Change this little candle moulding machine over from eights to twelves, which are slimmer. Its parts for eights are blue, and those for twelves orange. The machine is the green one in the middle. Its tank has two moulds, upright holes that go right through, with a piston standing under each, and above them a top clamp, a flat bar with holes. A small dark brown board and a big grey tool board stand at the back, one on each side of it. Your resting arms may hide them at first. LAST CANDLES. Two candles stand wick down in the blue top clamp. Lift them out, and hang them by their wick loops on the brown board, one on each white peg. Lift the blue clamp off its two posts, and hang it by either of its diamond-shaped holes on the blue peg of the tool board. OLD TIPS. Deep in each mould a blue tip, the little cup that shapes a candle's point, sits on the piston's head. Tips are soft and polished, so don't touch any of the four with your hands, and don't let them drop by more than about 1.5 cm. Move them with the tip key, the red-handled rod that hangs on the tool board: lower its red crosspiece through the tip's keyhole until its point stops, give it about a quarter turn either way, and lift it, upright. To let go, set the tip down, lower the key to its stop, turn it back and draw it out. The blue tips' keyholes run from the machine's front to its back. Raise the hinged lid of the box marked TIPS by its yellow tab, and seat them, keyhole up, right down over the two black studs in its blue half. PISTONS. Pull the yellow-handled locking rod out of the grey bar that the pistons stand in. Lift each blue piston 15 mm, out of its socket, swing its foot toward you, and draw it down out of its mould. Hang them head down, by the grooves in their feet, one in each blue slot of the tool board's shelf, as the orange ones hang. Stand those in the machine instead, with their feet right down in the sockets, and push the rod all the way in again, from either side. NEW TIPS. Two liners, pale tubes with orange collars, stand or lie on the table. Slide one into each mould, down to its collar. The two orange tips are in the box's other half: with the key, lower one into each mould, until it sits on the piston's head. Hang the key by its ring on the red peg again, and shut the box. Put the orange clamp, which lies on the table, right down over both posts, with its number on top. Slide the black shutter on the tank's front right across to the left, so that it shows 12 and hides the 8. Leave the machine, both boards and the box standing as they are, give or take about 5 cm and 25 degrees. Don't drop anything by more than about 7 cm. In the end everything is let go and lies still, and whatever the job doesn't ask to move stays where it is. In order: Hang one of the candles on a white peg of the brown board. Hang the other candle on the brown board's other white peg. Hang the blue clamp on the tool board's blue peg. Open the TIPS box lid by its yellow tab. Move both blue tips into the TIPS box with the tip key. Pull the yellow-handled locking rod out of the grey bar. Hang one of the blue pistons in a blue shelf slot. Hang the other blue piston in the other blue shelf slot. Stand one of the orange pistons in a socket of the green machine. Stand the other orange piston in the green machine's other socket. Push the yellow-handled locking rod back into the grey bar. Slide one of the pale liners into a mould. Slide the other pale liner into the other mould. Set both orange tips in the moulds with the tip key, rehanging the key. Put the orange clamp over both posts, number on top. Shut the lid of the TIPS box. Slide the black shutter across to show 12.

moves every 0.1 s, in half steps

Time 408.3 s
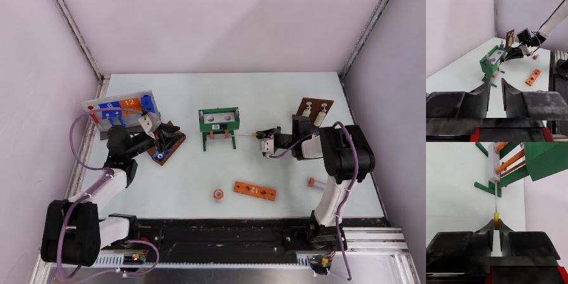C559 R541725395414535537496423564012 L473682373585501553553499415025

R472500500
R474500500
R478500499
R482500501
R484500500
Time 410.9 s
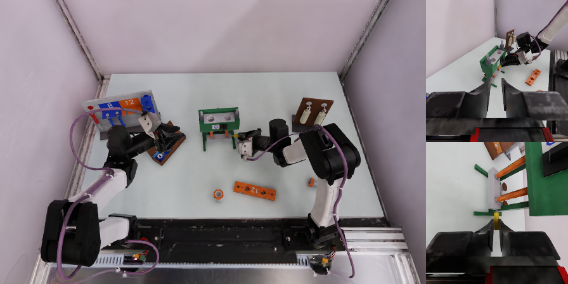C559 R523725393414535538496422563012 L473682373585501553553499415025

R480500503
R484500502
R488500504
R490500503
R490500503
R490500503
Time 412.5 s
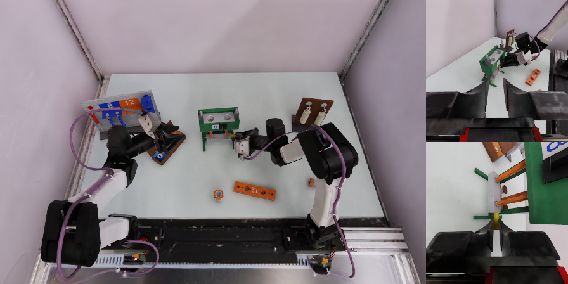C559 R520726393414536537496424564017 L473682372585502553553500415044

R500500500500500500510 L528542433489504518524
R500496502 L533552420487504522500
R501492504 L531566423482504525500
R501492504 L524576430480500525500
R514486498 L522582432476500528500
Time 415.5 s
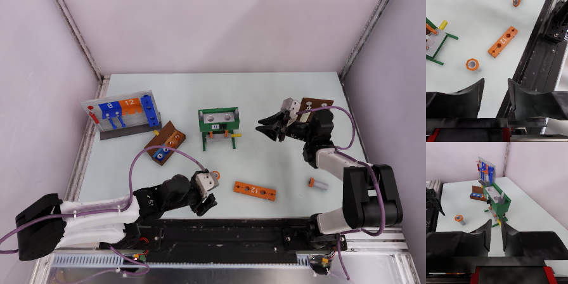C559 R537685381408504540540492591022 L499715330578550538544499410057

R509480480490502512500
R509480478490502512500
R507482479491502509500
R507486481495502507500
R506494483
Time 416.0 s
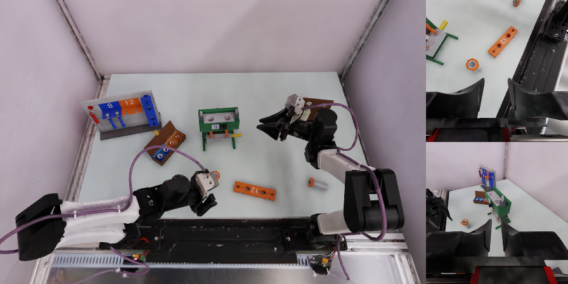C559 R537681380409501541541500591022 L499715330578550538544499410057

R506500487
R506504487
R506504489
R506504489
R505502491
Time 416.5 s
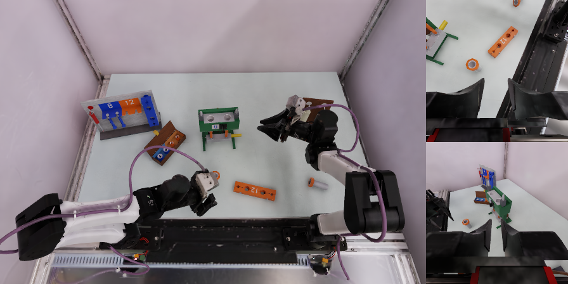C559 R538682379409501542542501591022 L499715330578550538544499410057

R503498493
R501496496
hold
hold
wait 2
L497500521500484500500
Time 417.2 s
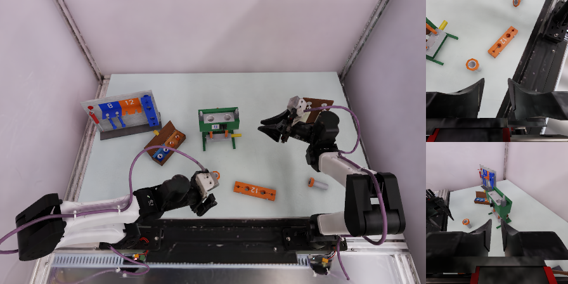C559 R538681378409500541541500591022 L499715330578550538544499410057

L496500541500468500500
L496500539500470500500
L499496549500464498500
L505484550501464494500
L508478555503462491500
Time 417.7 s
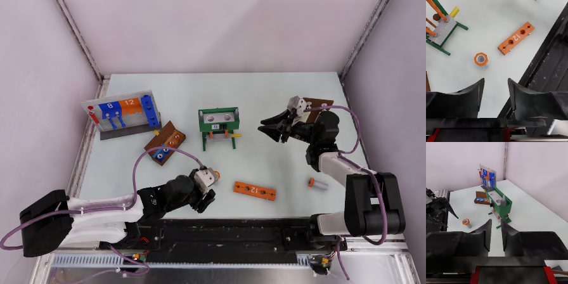C559 R538681378409500541541500591022 L495719335568554550558501419057

L515470546502470490500
L519462546504474487500
L518462542506476487500
L518466542504476489500
L516468540504476489500
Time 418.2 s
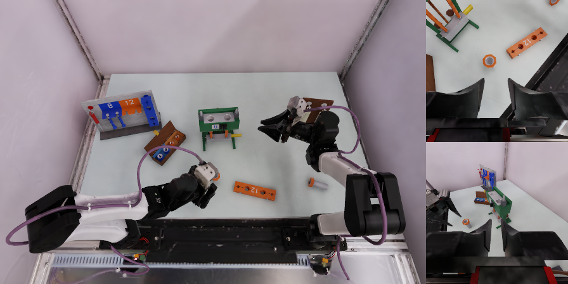C559 R538681378409500541541500591022 L495719339561554558568502427057

L516468542504476489500
L516468540504478489500
L516470536504480489500
L517470530504486489500
L516468526504488489500
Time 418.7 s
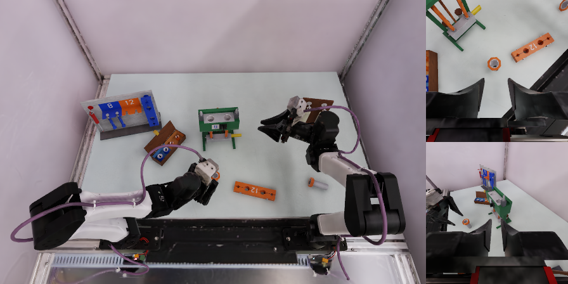C559 R538681378409500541541500591022 L495719342556554563573502432057

L518468524504492489500
L517468522504492489500
L517472522504492489500
L517472522504492489500
L515474518502494490500
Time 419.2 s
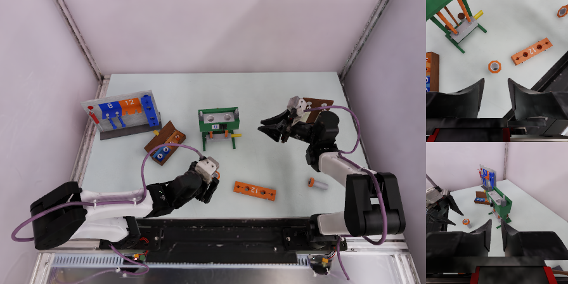C559 R538681378409500541541500591022 L496717344556552564575501434057

L510482513503496493500
L505492505
hold
hold
hold
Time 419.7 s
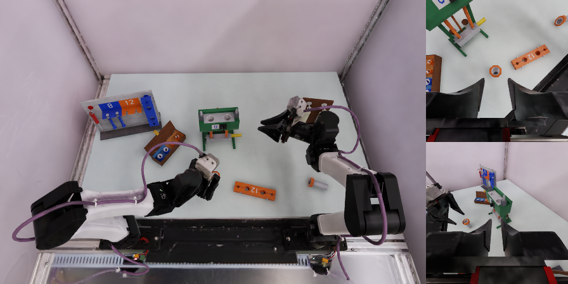C559 R538681378409500541541500591022 L497715345556550566576500435057

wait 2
L507508507
L513512516500498500500
L513512518
L515508520
L517500520
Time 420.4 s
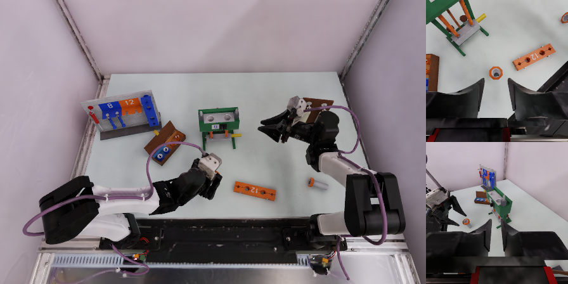C559 R538681378409500541541500591022 L499718347554551566577501436057

L519498517
L514498512
L514498510
L514500510
L516502512
